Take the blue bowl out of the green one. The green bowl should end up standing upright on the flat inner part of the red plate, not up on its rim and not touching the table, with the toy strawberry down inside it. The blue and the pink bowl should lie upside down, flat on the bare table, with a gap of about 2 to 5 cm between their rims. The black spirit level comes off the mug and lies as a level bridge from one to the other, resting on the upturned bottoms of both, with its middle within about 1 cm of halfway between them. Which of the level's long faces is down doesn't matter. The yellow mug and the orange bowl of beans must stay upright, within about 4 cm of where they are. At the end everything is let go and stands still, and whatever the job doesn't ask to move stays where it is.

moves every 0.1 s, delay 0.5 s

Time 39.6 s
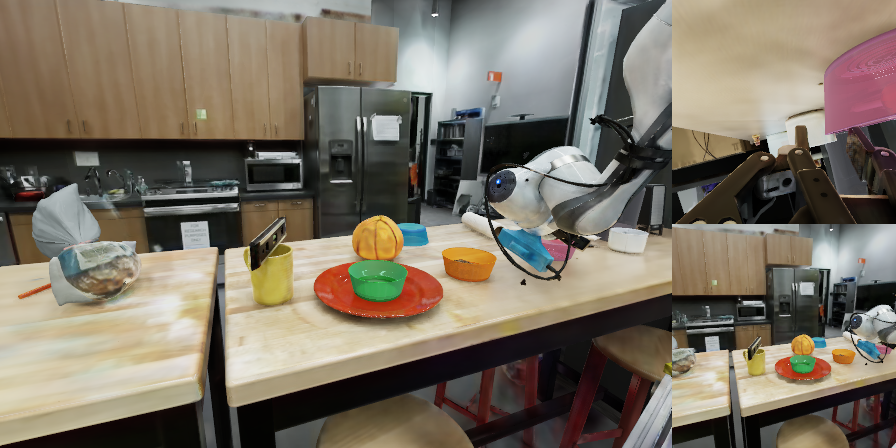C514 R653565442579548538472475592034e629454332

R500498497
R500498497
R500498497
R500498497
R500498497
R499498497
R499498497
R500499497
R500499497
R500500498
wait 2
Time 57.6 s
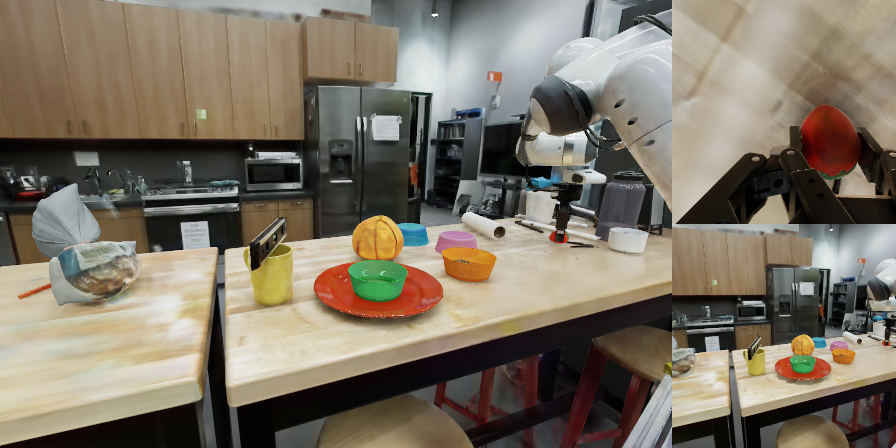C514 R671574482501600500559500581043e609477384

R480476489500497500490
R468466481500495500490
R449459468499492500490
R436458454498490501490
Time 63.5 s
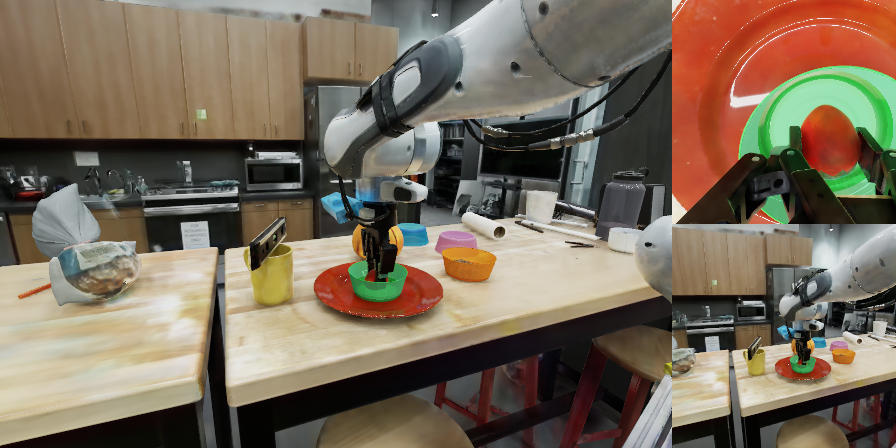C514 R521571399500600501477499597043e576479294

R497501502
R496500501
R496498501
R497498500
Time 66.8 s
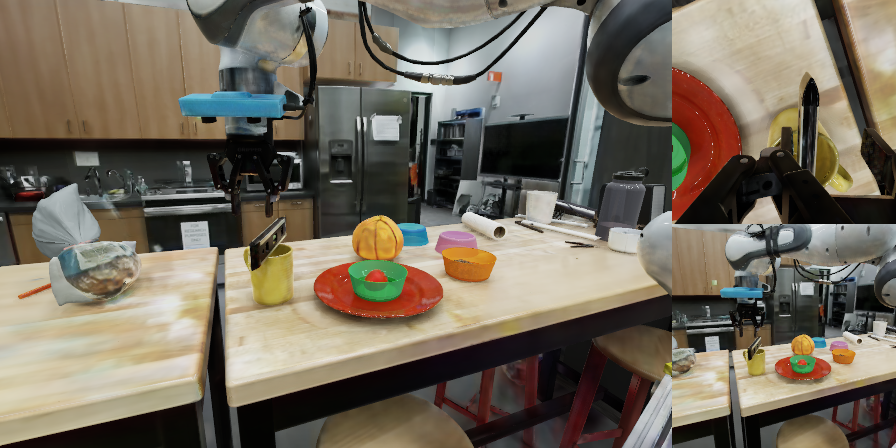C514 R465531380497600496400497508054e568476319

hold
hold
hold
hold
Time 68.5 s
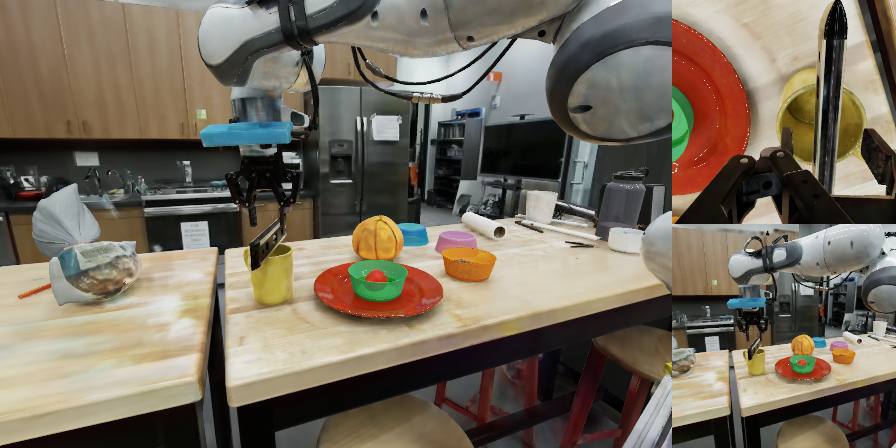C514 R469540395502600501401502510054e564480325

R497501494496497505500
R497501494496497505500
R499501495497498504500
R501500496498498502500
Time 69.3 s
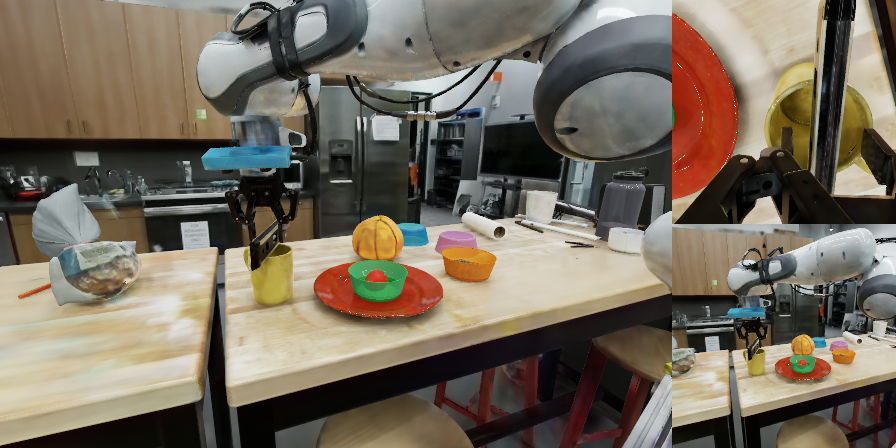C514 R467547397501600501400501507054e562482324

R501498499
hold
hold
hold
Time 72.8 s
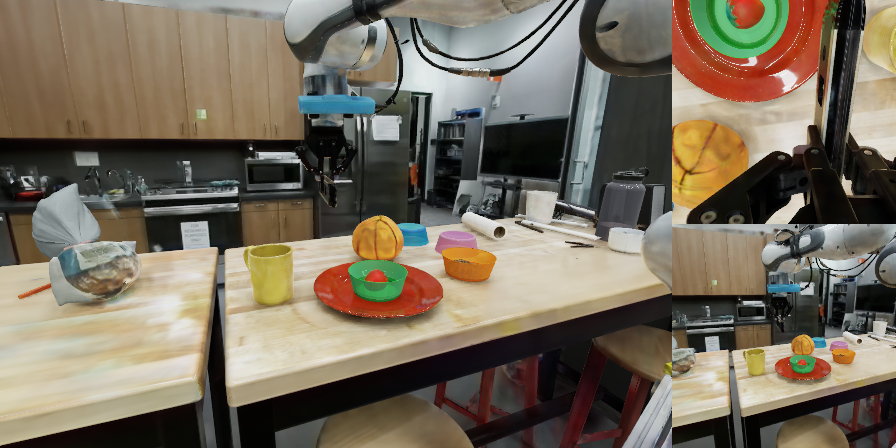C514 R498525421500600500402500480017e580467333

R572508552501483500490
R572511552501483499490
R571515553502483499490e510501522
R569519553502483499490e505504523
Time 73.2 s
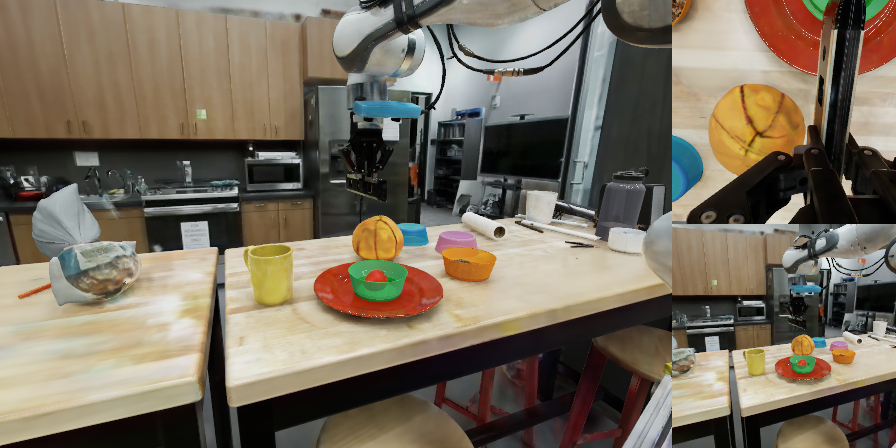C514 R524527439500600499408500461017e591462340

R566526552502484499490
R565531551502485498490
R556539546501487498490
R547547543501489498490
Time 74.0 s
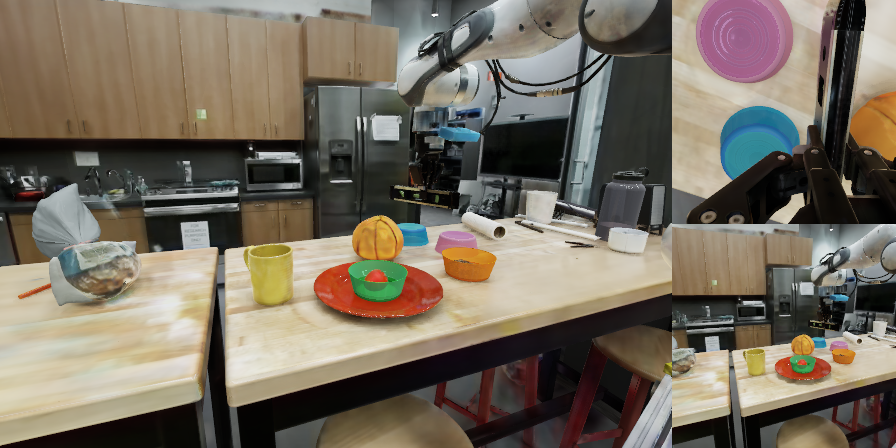C514 R566540468498600499428498431017e598462353

R501519511e489509509
R502509510
R505502509
R505499509
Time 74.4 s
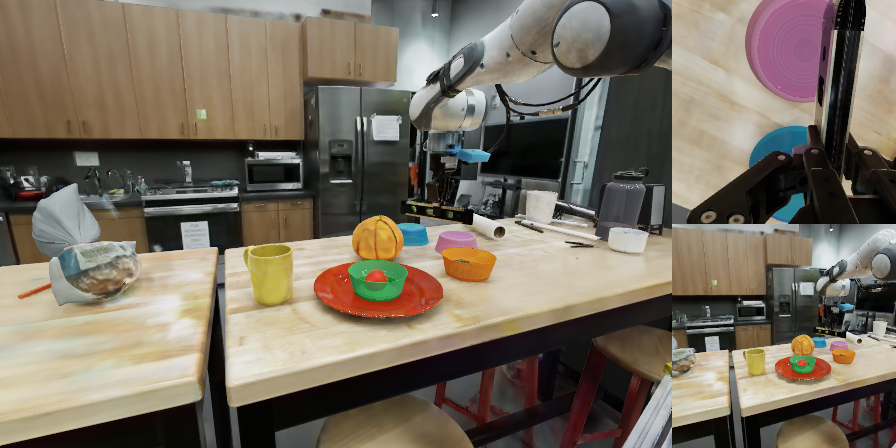C514 R575553474498600499433498426017e595465357

R504499508
R501499507
R500499506
R499500505
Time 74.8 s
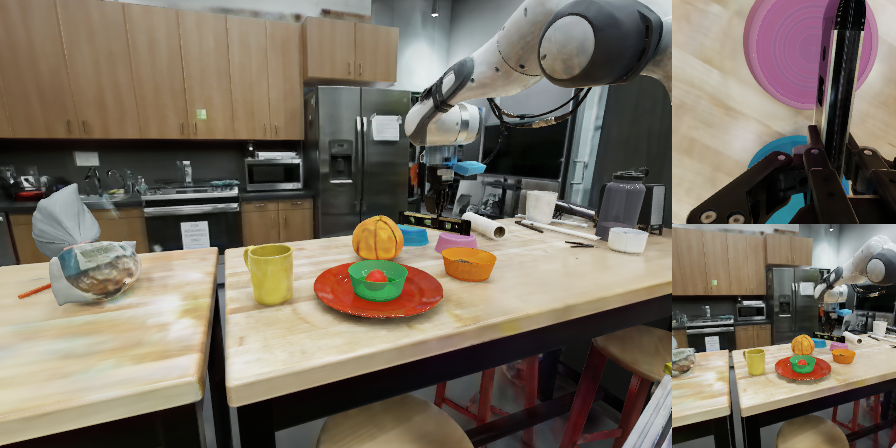C514 R574559475499600499433499425017e593467359

R500501503
hold
hold
R502498498
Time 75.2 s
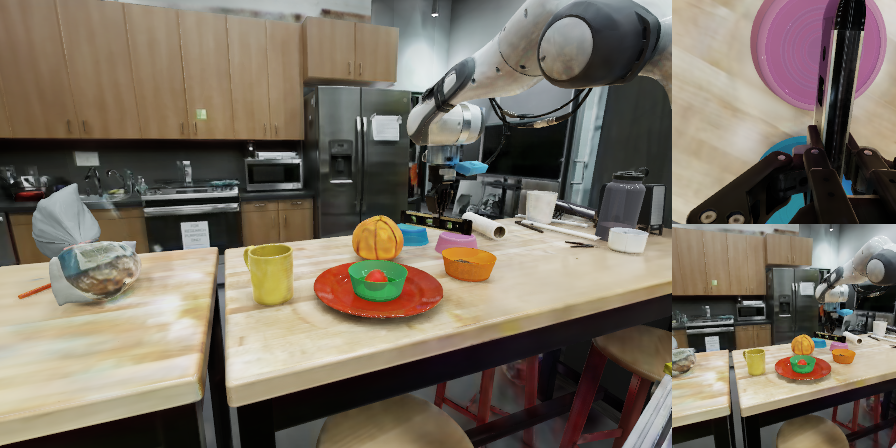C514 R575559476499600500433499426017e593467360

R501498497
R500498497
R499498497
R498499497
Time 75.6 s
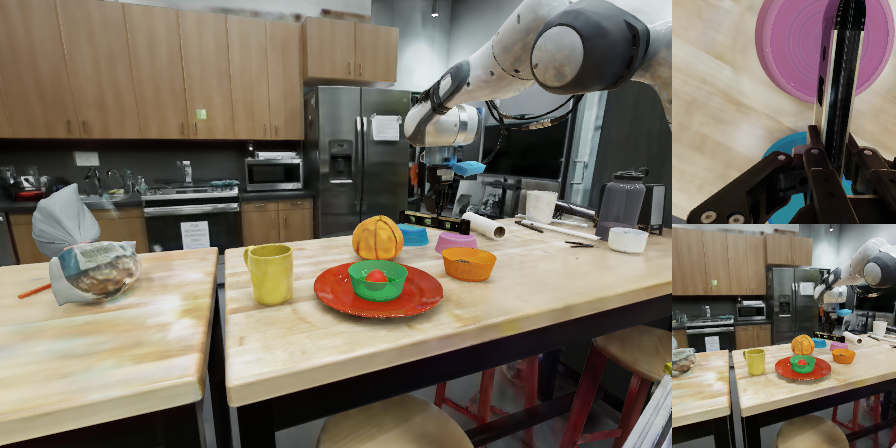C514 R575559478500600501433501426017e591468361

R498499498
R498499498
R499499498
R499499498
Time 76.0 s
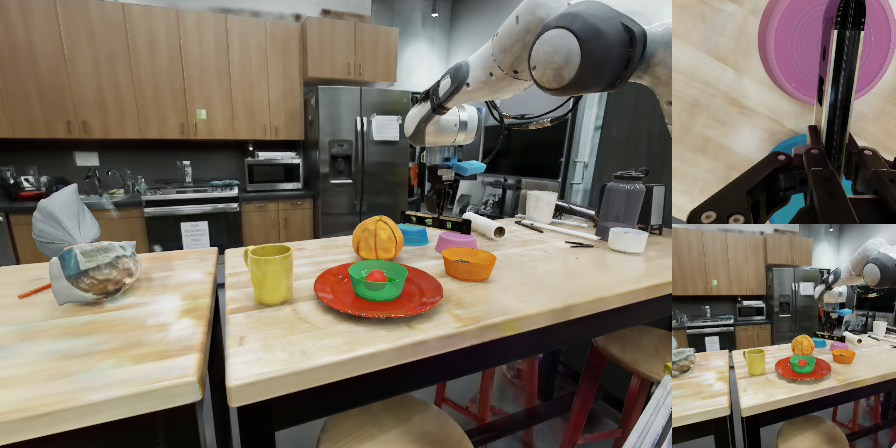C514 R575559478501600500433501426017e591468361

R499499498
R499499498
R499499498
R499499498
R499499498
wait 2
R500501499
R500504499
R501505499
R501505499
R501505499500500500533
R500505499500500501533
R500505499500500501533
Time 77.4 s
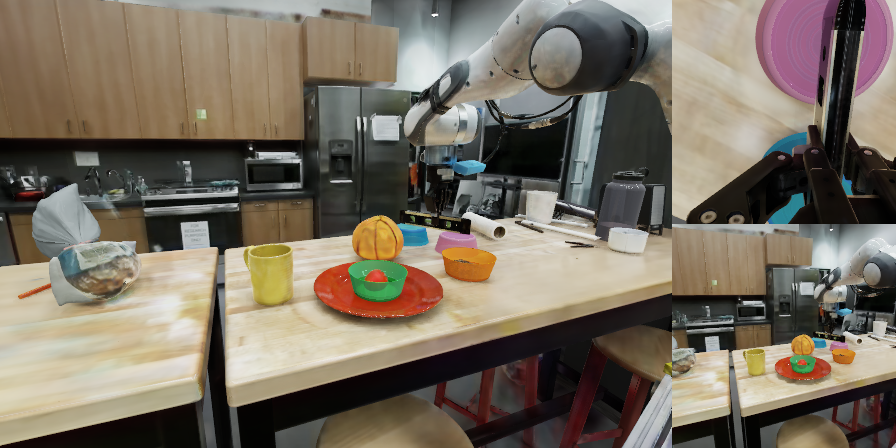C514 R575559477500600500433500426017e591468361

R500504499500500500524
R501504499500500500512
R500503500
R500502501
hold
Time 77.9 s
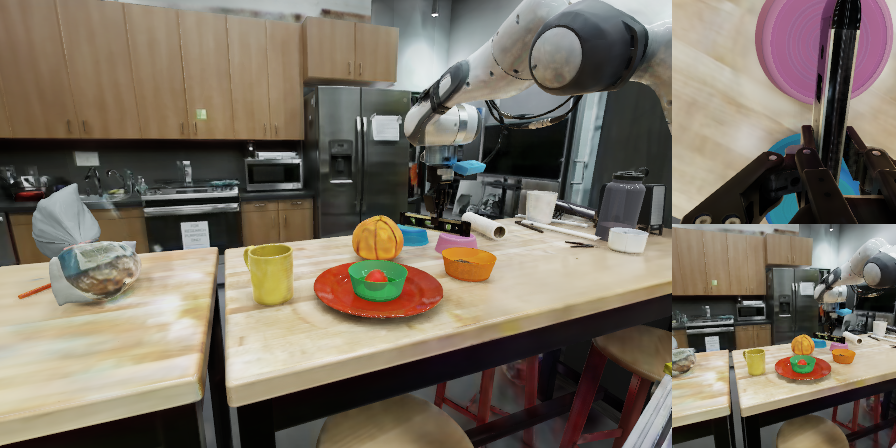C514 R575559477500600500433500426037e591468361

hold
hold
hold
hold
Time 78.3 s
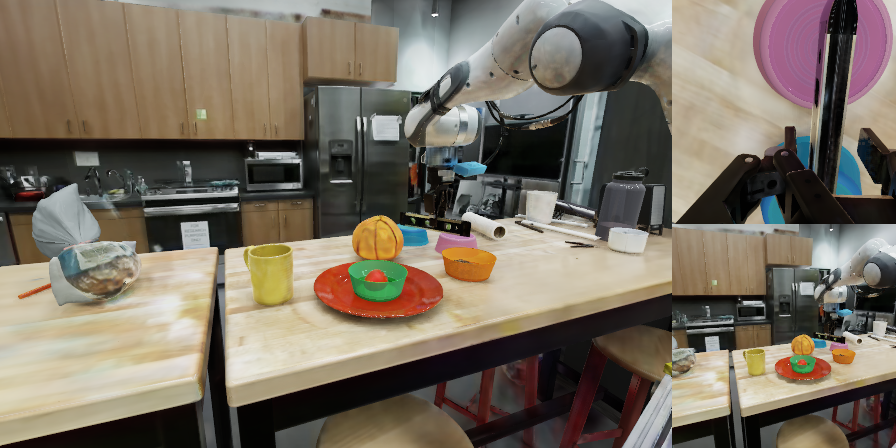C514 R575560477500600499432500426049e591468361

R501492500
R501485500
R501470499
R502457498
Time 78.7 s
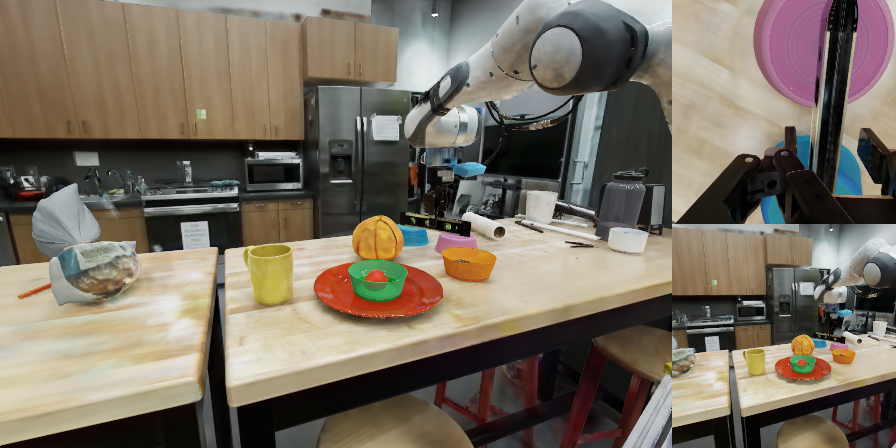C514 R575560477500600500433500426049e591468360

R507445493
R514439489499501497500
R520445484499501496500
R524454480499502496500
R519471483499503495500e527486486
R513484487499503495500
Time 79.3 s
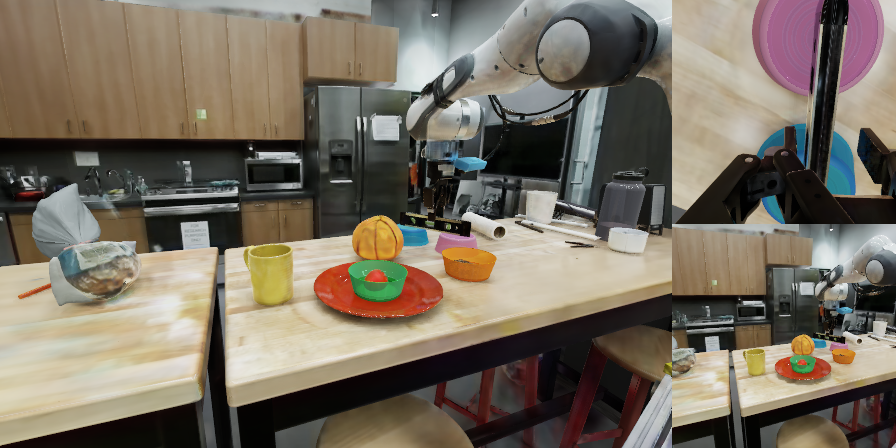C514 R574552477496600501433498426049e594466359

R508494491499503495500
R506499493499503495500
R505500495499503494500
R505499496500503494500
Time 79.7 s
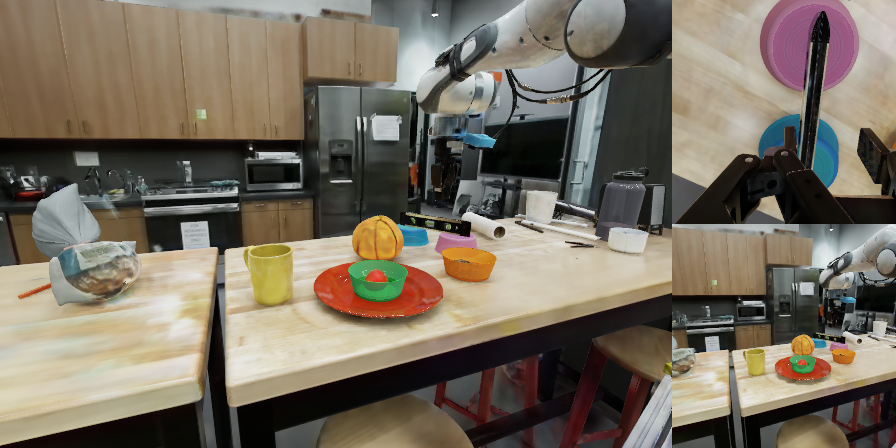C514 R578539475496600501435498424049e600462356

R504498496500503496500
R503498497500502498500
R502498498
R502498498
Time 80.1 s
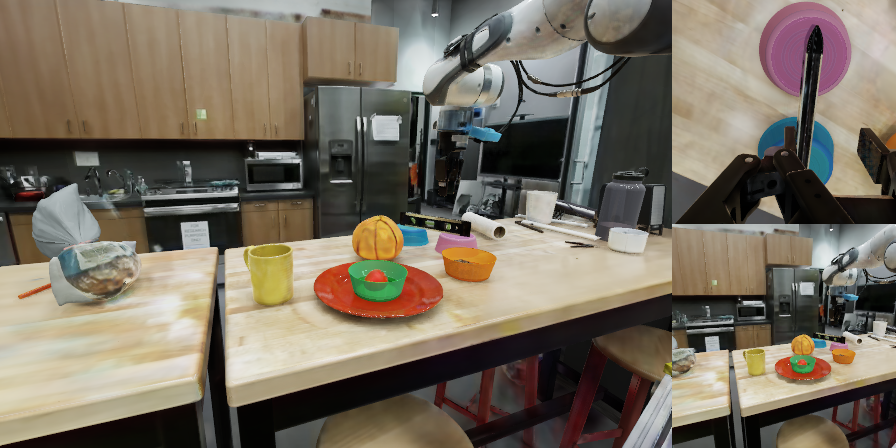C514 R579537473496600500435497424049e604461355

R502499499
hold
hold
hold
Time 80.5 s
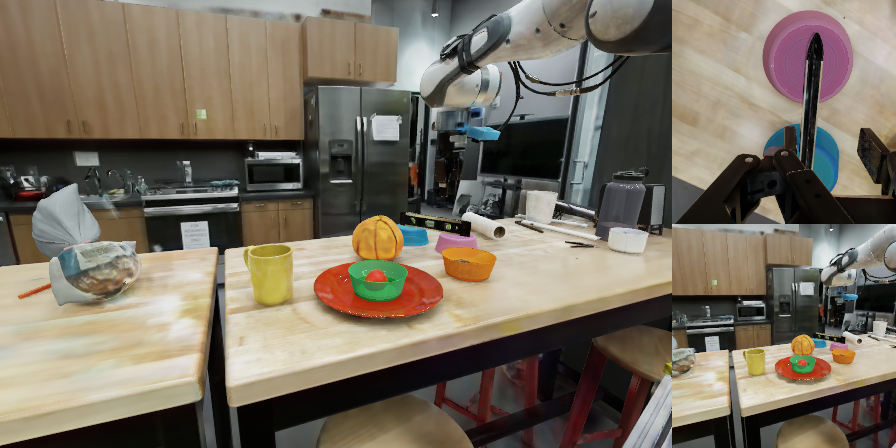C514 R580537472500600501433500426049e604461354

hold
hold
hold
hold
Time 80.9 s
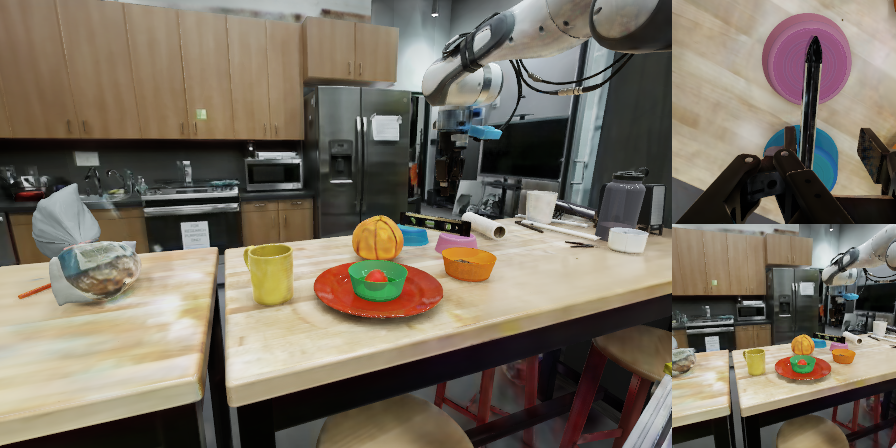C514 R580537472499600500432500426049e605460354

hold
hold
hold
hold
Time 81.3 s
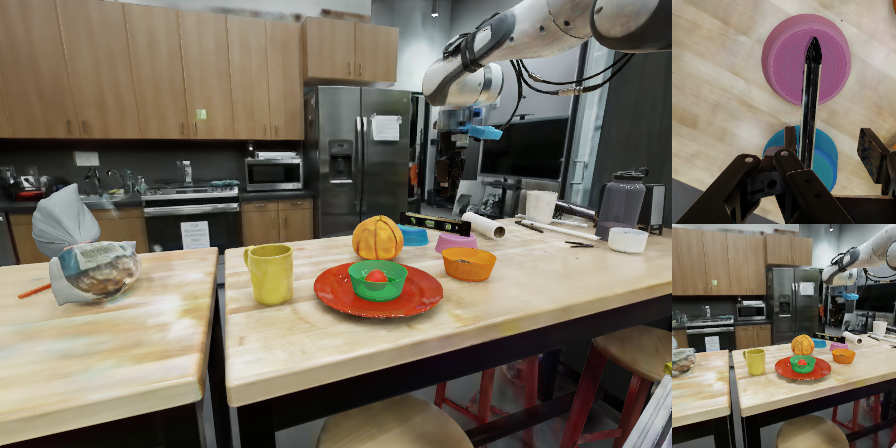C514 R580537472499600500432500426049e605460354

hold
hold
hold
hold
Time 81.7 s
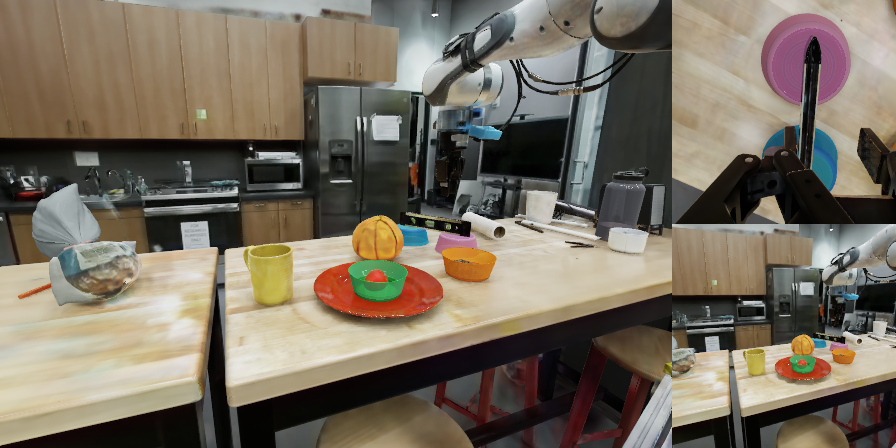C514 R580537471499600500432500426049e605460354

done
